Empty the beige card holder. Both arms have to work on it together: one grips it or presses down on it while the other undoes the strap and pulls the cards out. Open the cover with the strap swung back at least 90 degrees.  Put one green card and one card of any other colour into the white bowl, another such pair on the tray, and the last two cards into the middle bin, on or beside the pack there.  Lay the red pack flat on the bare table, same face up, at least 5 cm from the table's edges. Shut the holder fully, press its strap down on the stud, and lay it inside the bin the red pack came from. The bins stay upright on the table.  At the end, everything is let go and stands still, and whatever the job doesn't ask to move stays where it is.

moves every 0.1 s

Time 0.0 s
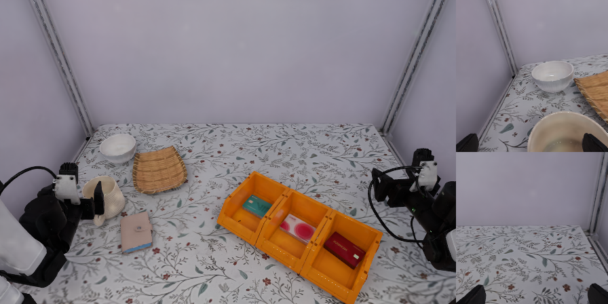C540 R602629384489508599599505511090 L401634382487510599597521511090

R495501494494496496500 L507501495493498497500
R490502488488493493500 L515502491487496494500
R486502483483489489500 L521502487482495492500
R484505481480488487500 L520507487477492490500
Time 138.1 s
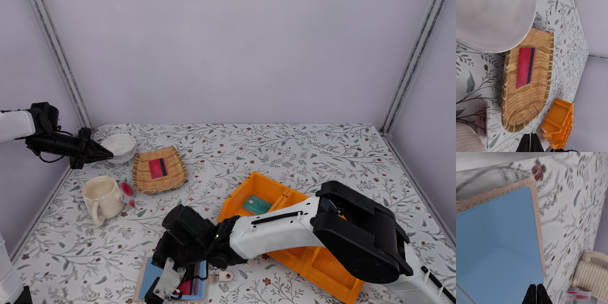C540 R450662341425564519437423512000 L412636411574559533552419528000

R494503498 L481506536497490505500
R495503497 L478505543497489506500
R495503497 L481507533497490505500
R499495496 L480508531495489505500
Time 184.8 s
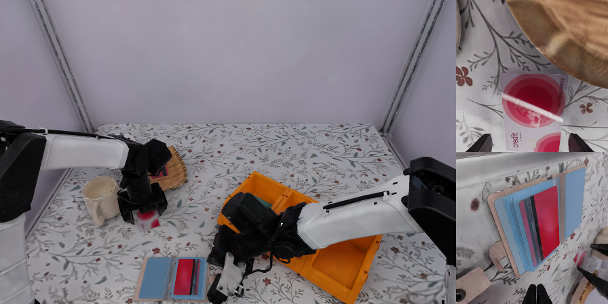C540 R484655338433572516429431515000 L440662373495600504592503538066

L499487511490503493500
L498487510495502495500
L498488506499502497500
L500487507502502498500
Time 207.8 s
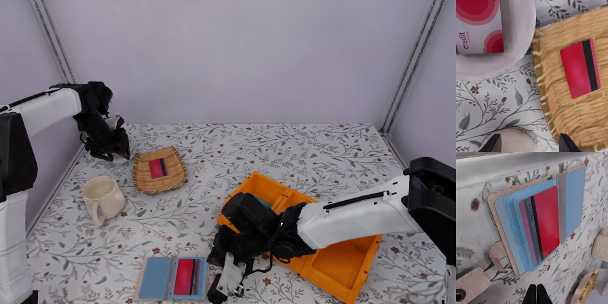C540 R484655338433572516429431515000 L417642412516597520599484496047

L532483467502502486495
L527483475502501487500
L527483475503501487494
L527486472502502486495
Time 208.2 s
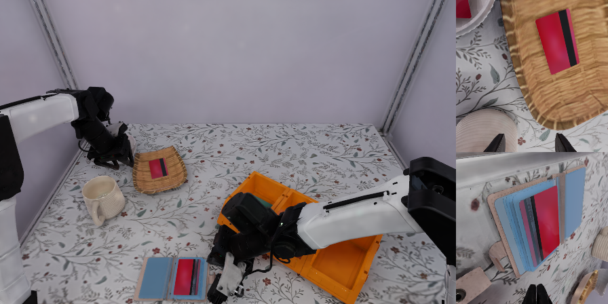C540 R484655338433572516429431515000 L423641402524595517597476496041

L529489463501502485495
L526487472502502487500
L526487472502502487495
L526488472502502486495
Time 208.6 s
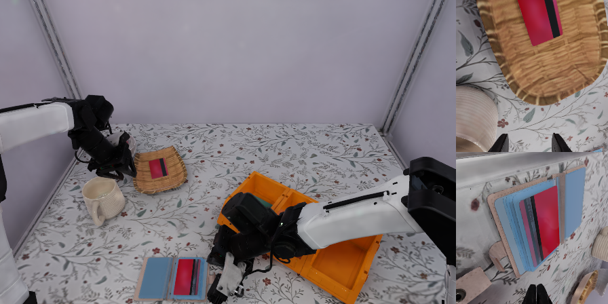C540 R484655338433572516429431515000 L429641391532594514595468495035

L527493463500502485500
L523492470500502487500
L524491470501502486495
L524492469501502485495
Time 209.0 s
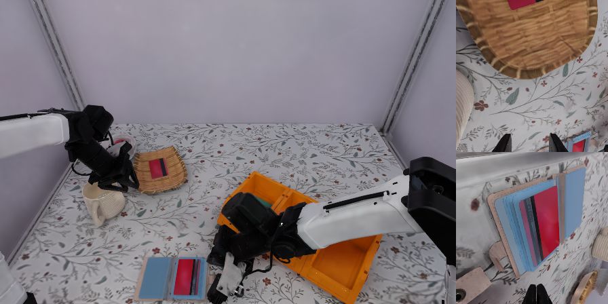C540 R484655338433572516429431515000 L434642381540591510592460495030

L526496460499502484500
L523493468500502486500
L524492470501502486495
L524494469500502485495
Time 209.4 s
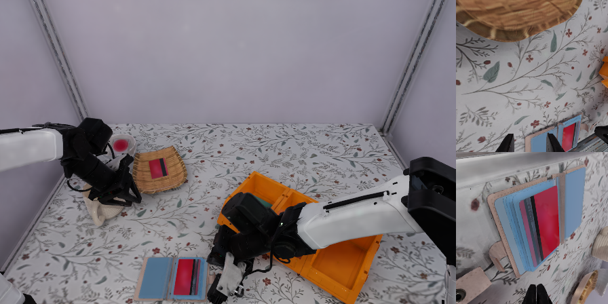C540 R484655338433572516429431515000 L438643370548588507588452496026

L526497461499503484495
L523495468499503486500
L523494469499502485495
L524494468499502485495
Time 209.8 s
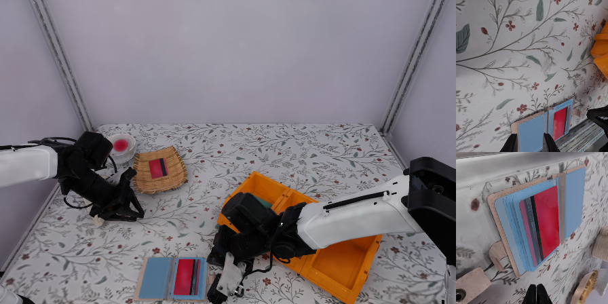C540 R484655338433572516429431515000 L443644359555583503583445496020

L526497459498502484500
L523495467498503486500
L523495469499502485495
L523497469498502485495
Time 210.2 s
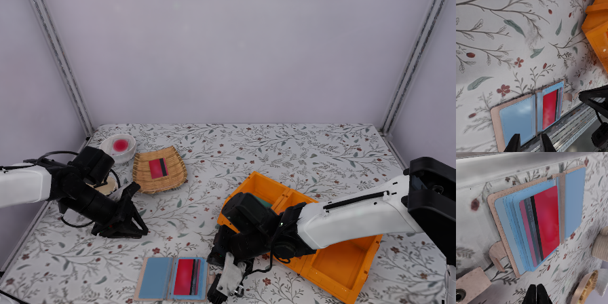C540 R484655338433572516429431515000 L448645348562579499578438496015

L524502461497502484500
L526504462497503485500
L525505471498502485500
L522506479499501487500
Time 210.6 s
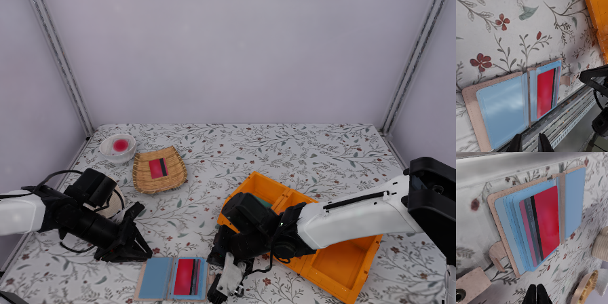C540 R484655338433572516429431515000 L452650336568573495573432497013

L517503488500500489500
L516500491501500490500
L515499494501500490500
L513501492501501491500
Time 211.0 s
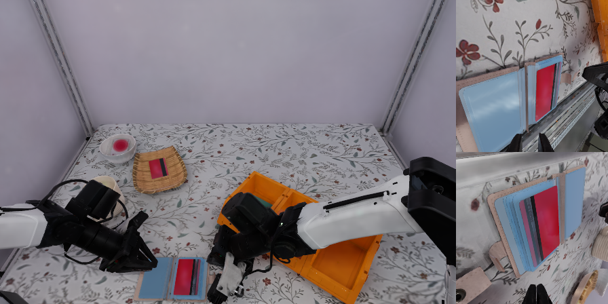C540 R484655338433572516429431515000 L455653332570571495571429499013

L512501492501502491500
L511500493501502492500
L511499493501502492500
L510500492500502493500
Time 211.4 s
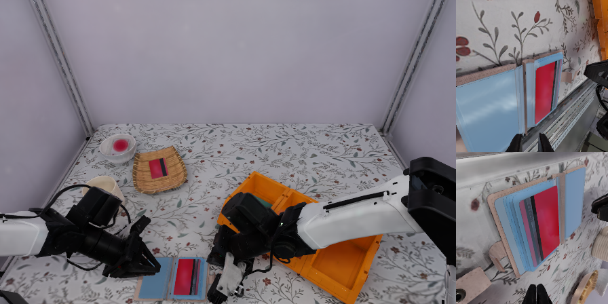C540 R484655338433572516429431515000 L457654331572569495569428498013

L509502491499502493500
L507500493500502494500
L506499495500502494500
L506497496500502495500
